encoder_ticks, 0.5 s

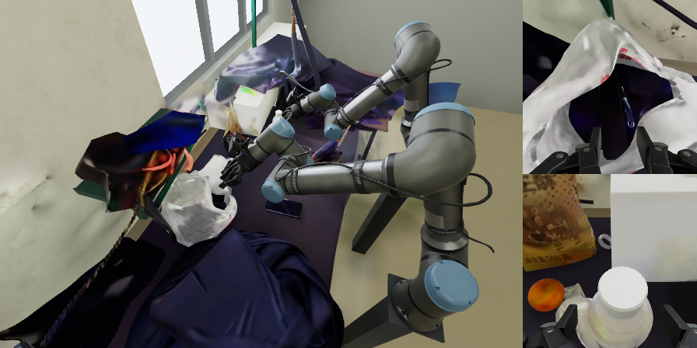R joints -82 -115 -120 12 87 4, 680 -356 118, 74 4 -67, 4 -100 0, 88. L joints -99 -118 -96 -19 117 -19, 736 173 196, 63 36 -69, 37 -92 -14, 41. Camera 408 674 887, 22 -63 -74, -94 -33 0
1120,742,677,2185,3035,2093,88,922,708,952,1836,3384,1831,41

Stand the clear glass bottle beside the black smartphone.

1121,741,677,2185,3034,2093,47,922,709,952,1836,3385,1831,42
